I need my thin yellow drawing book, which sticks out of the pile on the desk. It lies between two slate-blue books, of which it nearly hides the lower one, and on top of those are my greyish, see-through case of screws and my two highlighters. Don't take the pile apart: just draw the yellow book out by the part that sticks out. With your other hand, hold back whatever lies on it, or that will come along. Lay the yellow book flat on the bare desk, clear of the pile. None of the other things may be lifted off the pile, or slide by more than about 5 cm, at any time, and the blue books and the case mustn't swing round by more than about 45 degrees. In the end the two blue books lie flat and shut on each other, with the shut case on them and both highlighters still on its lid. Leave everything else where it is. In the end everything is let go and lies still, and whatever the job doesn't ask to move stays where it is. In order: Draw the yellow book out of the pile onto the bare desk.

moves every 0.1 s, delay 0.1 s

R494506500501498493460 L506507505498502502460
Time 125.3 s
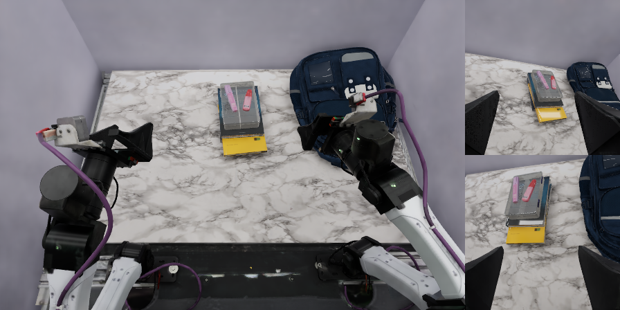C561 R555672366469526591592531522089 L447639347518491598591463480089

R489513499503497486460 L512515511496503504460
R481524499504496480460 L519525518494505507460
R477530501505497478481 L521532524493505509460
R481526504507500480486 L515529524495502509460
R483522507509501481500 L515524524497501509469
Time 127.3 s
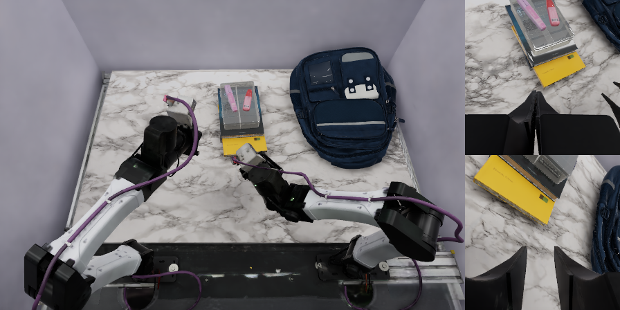C561 R523719366477539589569441543033 L481691375541542581591485462000

R488509509509499484500 L527515518501508506500
R488505509509499486500 L527509518502508505500
R487505511509499485500 L530506519502508505500
R485502512510498484500 L531504521503509505500
R485497512510499487500 L528500520504508503500
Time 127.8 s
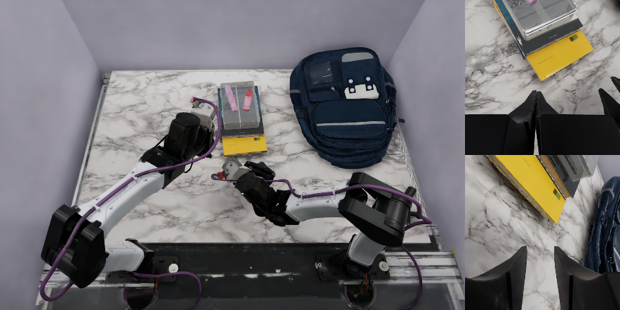C561 R521728367481540590551426544033 L489703379542553574589490456000

R486498512510498485500 L527504518502509504500
R488497512510498485500 L526504516501509505500
R489495512509499488500 L524497515502508504500
R490495511509498487500 L522499512501508504500
R491493510509498487500 L518500509500507505500
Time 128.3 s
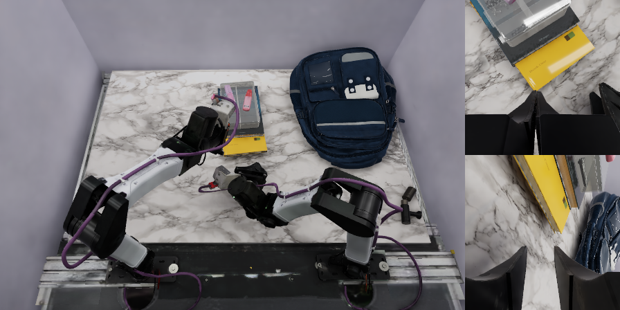C561 R519734370484539591529414542033 L497712384544560567586494449000

R490492510509498488500 L516500508500507505500
R491491508508500491500 L513498506500506504500
R492490508508500491500 L511498504500506503500
R492489508507500492500 L510496504501505503500
R493490508507500491500 L511495505501505502500
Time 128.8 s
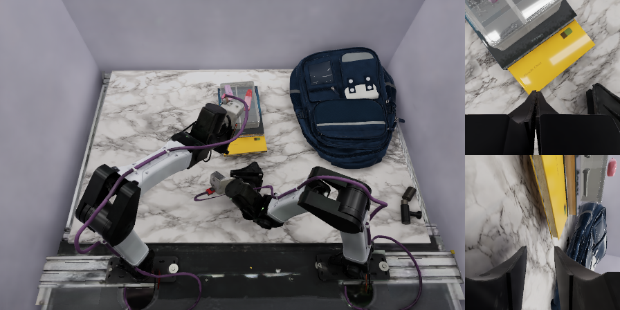C561 R518735371485537592514409539033 L499715385543565563584496446000

R494492507507500490500 L512496504501505502500
R494491506506500493500 L510494504501504502500
R494491506507500491500 L510494504501504502500
R494491506507499490500 L510494504501504502500
R494490506507500492500 L509493504502504501500
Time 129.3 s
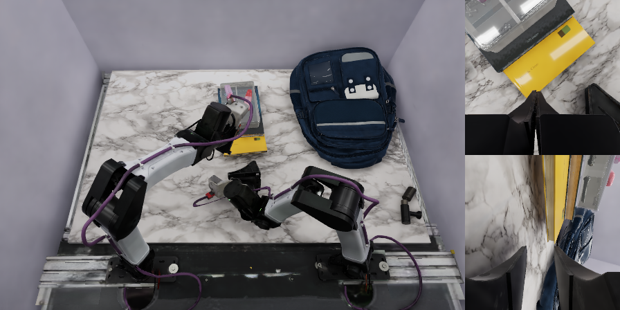C561 R517736372487536592497407536033 L502718386543568560582497444000

R494490505506501496500 L508492503502504501500
R494488504505502500500 L507490502503503500500
R494488504504503502500 L506489503503503500500
R494489504504503503500 L506488503503502499500
R495489503504503503500 L506488504503502499500
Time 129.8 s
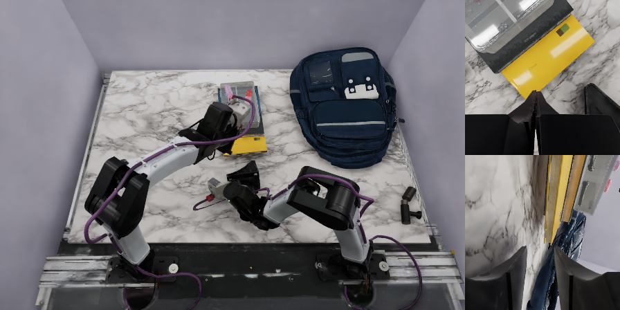C561 R517735373488535593494406534033 L502718386543568559582498443000

R496492502503502502500 L506489503503502499500
R499496501 L504492502
L502497500
hold
hold
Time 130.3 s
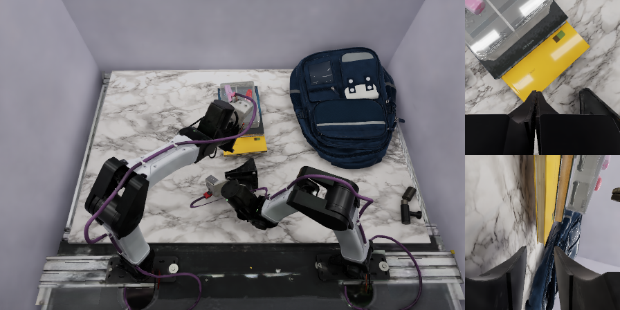C561 R516733373489532594496405532033 L503716387545567559581499441000

hold
R498504506 L503505503
R497508512 L506511506
R495512521 L510521511
R495513527 L514529515
R497509531 L515531519
R497505530 L516526522
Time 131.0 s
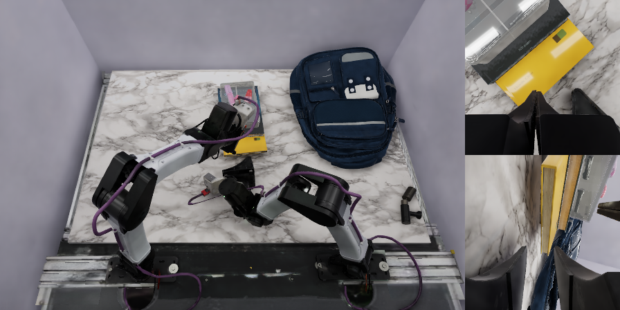C561 R514737379491532594495405531033 L506725388544570557580499440000

R496502526 L515517525503499497500
R495501522 L513511526504499497500
R496502519 L509506525504499497500
R497503516 L505505523503498498500
R498503513 L502503519503499498500
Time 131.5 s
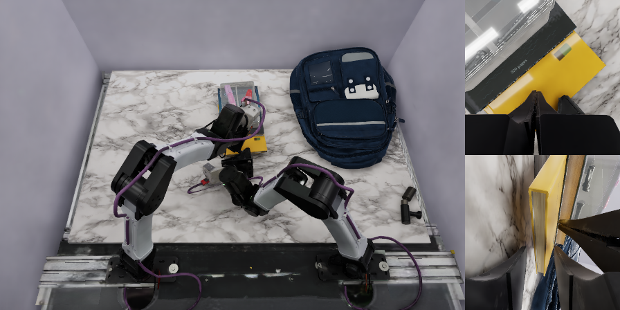C561 R513737387490531595496405531033 L510732395544569558580499440000

R499503511 L501502516502499498500
R500502508499499500467 L498501512
R500502506499499501467 L497500511
R500502505499499501479 L497500509
R501502505499499500483 L498500508
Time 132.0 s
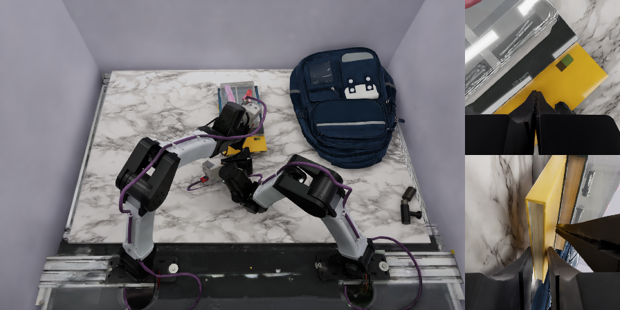C561 R512738388490531595496405531018 L511732397545568558580498440000

R501502505499499500483 L498501507
R500502504499499500483 L497501507
R501502498 L497501506
R502502492 L498501504
R504503478 L500500502
R506503464
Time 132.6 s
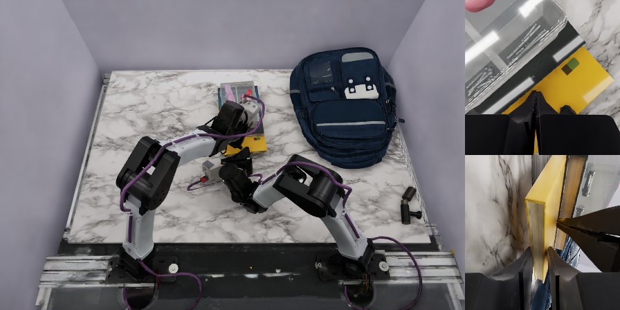C561 R512737388490531595496405531018 L510732399545567559581498441000

R507504451
R510505441
R510505436497500498490
R511505436497500497490 L498500501
R512505437497500497490 L498500501
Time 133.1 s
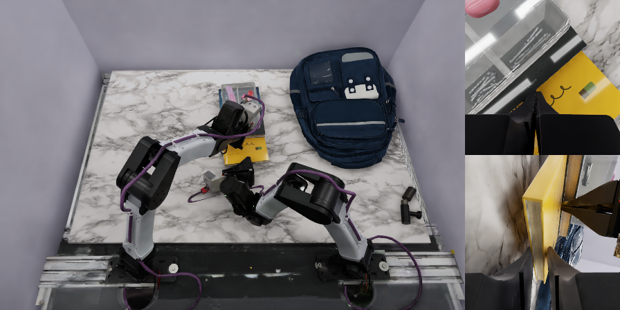C561 R514737375489529595499404529017 L512732398547567558579497439000

R513506437497500496490 L498500501
R514506437498500496490 L497500502
R516507438498500496490 L498500501
R517507443498500496490 L498500501
R518506449498501496490
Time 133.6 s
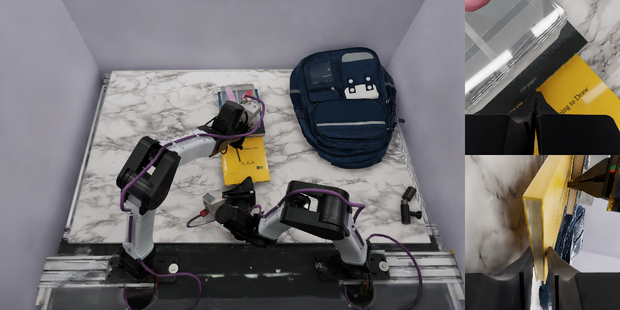C561 R514737357488529595499404529017 L511732399546567558580498440000

R518506460498501496490
R519506465498501496490
R518505470498500496490
R517505472498500496490
R515503478498500497490
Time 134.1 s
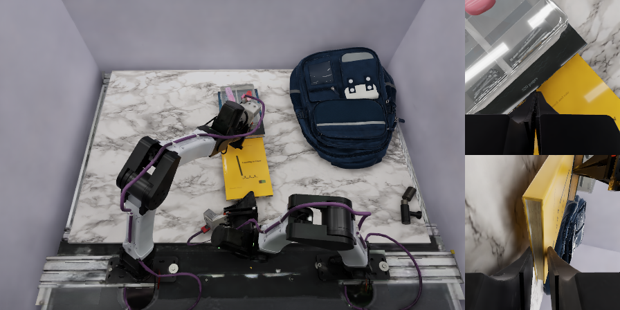C561 R516738346489530595498405530016 L511732399545567559581499441000

R513501481499500497485
R511500483499499497485 L502500498
R510500483499499497485 L502500498
R509500483499498497490 L502500498
R508500484498498497490 L502500498
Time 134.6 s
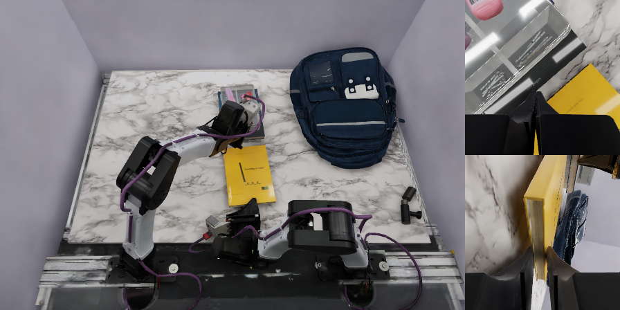C561 R518739342490529595499404530016 L510732399544567560581499441000

R508500484498498497490 L502500498
R507500487498498497490 L502500499
R507500489498498497490
R506500491498498497490
R506499491498498497490
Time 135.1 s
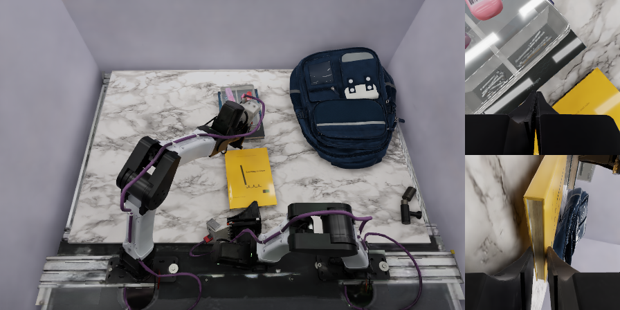C561 R518739340491529595499404529016 L511732399545567559581499441000

R506499492498498497490
R506500492498497497490
R505500493498497497490
R505500495499498497490
R505501497499498497490
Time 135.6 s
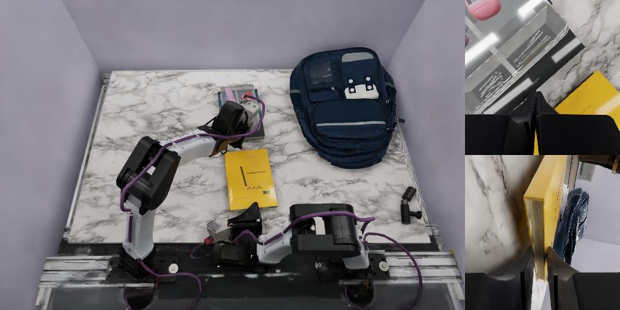C561 R519738338490531595499405531016 L511732399545567559580498441000

R504502498500499497490
R504502500
R502502500
R502502501
R502502501
R502502501
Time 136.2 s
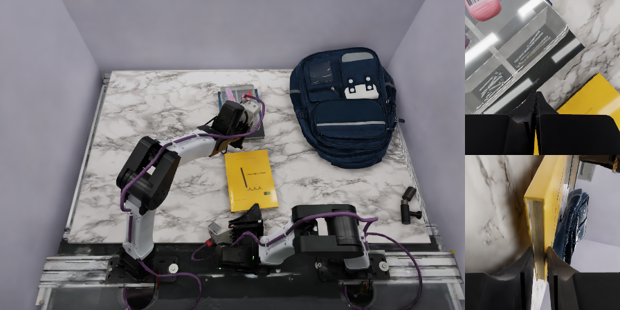C561 R519738338489531595498405531016 L511732399545567559580498441000

R501502501
hold
hold
hold
hold
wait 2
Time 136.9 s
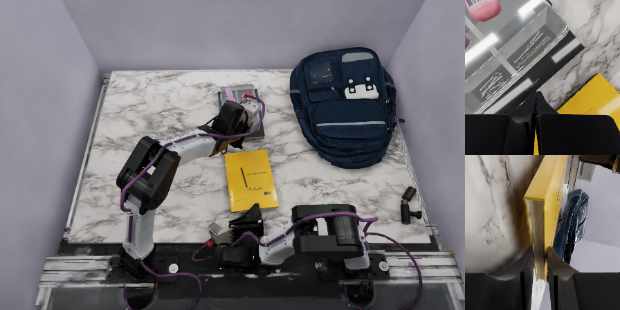C561 R519738338489531595497405531016 L511732399545567559580498441000

hold
hold
R500500500498500499517 L498497496
R500499500495500499517 L496494492
R500498498492500499516 L494486486
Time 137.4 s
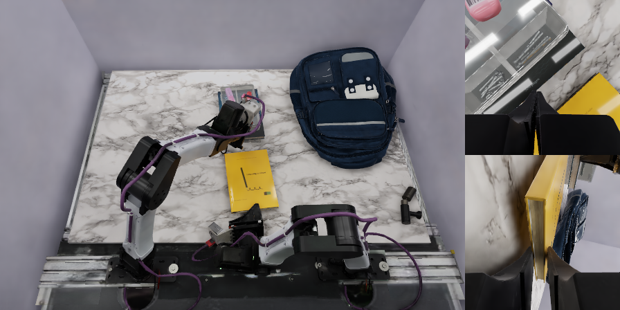C561 R519739338489533594495406533030 L511732399545567559580498441000

R499496496490501500500 L491478480
R500497491484501500500 L490465476
R501497486480502500500 L489454475
R501495480482503503500 L490449478
R501494476485503506500 L491451479
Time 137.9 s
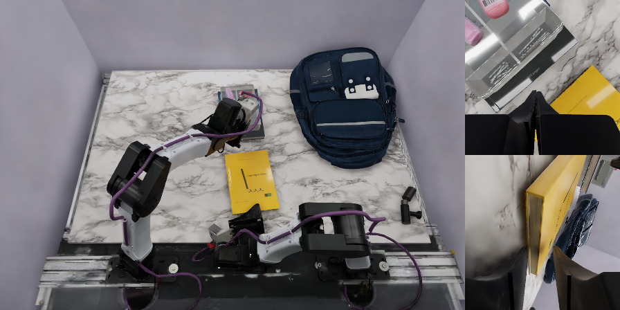C561 R520739335492548587487413547031 L508722395545566560581498441000

R501486476491504507500 L493453482499500501540
R499479475494503508500 L496450485499500501540
R496469482497504510523 L497451486499500501540
R494459489500505512523 L497453487499500501513
R492456496502505513517 L496462487499499501508
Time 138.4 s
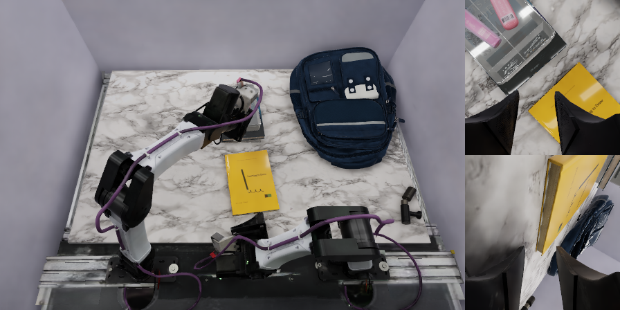C561 R523737327495557582483419556053 L508706394546566560580498440047

R491458499503504513500 L495471487
R491466500503504511500 L495481487
R491473501504503511500 L495486489
R489477501504503512500 L496488490
R489479501504503512500 L497487492
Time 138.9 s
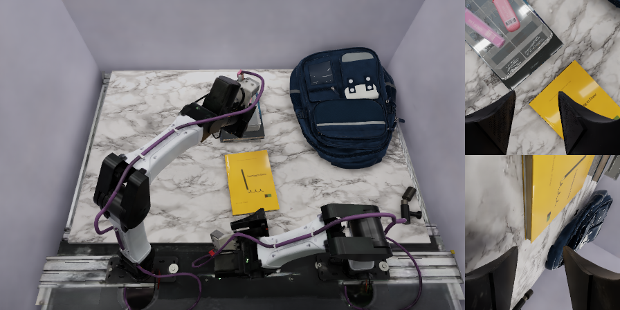C561 R524732327496558581483420557054 L507702392544569558580498440049

R488479501504503513500 L498485493
R488479501504503513500 L499485493502499498500
R488481501504502513500 L499486494503499498500
R491485502504501509500 L499490496
R496491503504501505500 L499498499
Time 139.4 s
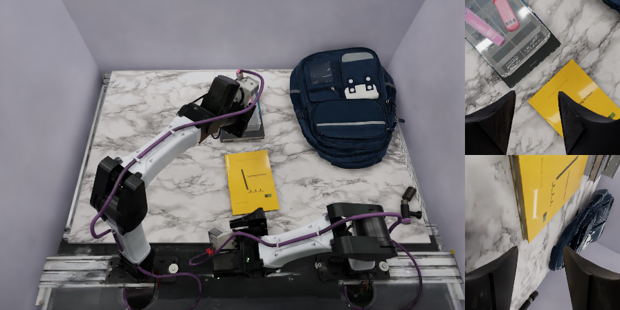C561 R521727326492557582493418556054 L507696390546565560580498441049

R498496503503501501500 L499507500
R499499502 L499511501
L499511500
R501502501 L500510500
R501503500 L500508501
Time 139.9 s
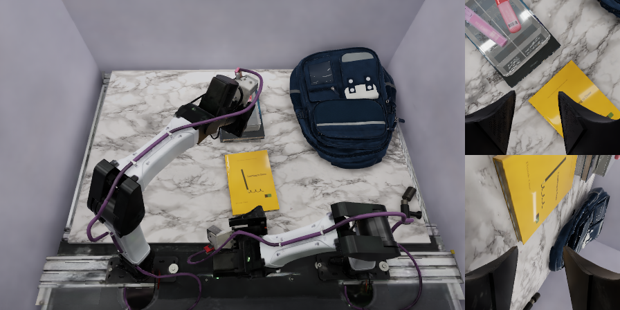C561 R520726327491555583495416554054 L506697390545566560581499441049

R501503500 L501504502
R501503500 L501504502
R501503500 L501504502
R501503500 L501504502
R501502500 L501504501
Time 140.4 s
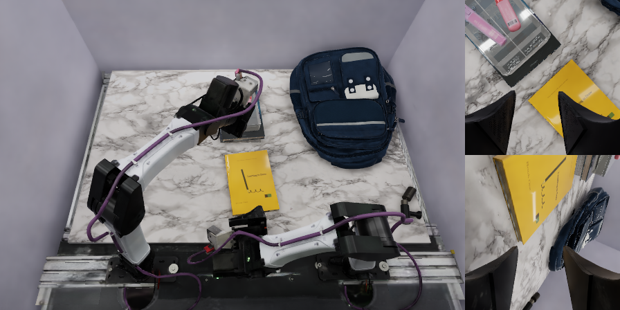C561 R521726327492555583494416554054 L506698390545566560581499441049

L500502501
hold
hold
hold
hold
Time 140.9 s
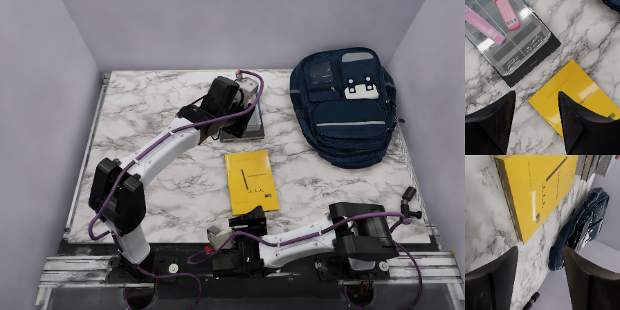C561 R521726327492555583494416554054 L506699390545567560581499441049

hold
hold
hold
hold
hold
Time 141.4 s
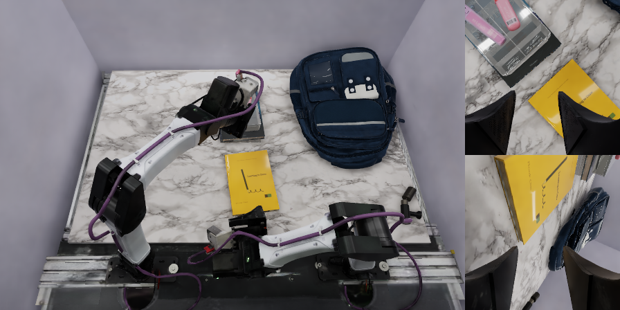C561 R521726327492555583494416554054 L506699390545567560581499441049

hold
hold
hold
hold
hold
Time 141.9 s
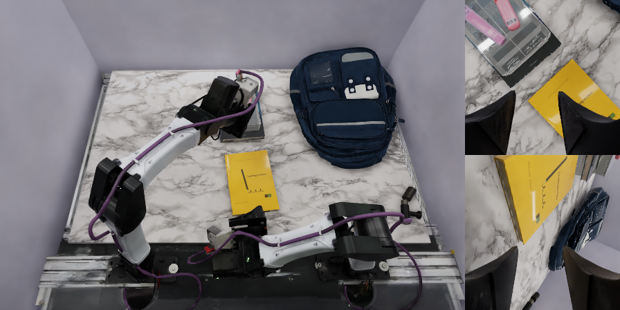C561 R521726327492555583494416554054 L506699390545567560581499441049

done
